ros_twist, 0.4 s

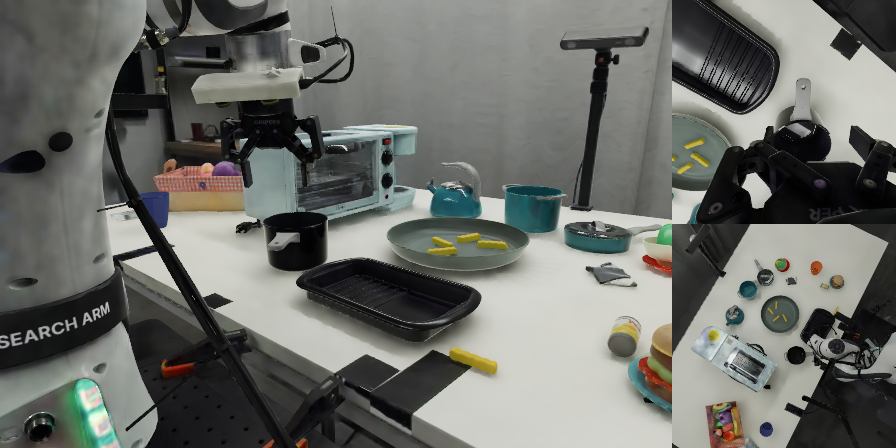R 353 166 156, 14 10 -98, -58 81 0, 88. Camera -63 -396 279, 67 70 -26, 72 -70 -4

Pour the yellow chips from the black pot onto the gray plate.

finished: true
